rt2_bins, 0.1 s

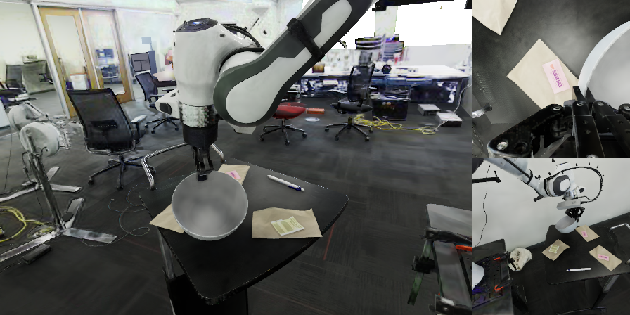R 718 53 138, 22 -21 -95, -68 67 -30, 4. Camera 362 538 449, 43 -80 -41, -89 -45 -5

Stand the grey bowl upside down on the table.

0 127 127 133 119 119 128 255
